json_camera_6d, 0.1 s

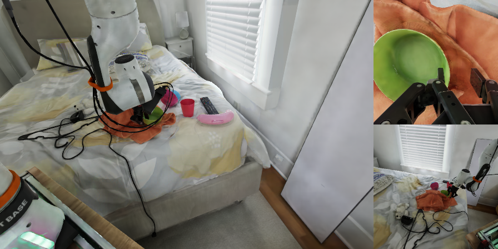R -207 -20 900, 2 60 80, -38 75 -55, 41. Camera 535, -9 -81 -58
{"arm": {"position": [-0.207, -0.020, 0.900], "rotation": [0.923, 0.297, -0.244, -0.384, 0.745, -0.545], "gripper": 0.041}}

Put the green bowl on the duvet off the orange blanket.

{"arm": {"position": [-0.203, -0.019, 0.917], "rotation": [0.922, 0.307, -0.235, -0.386, 0.756, -0.529], "gripper": 0.041}}
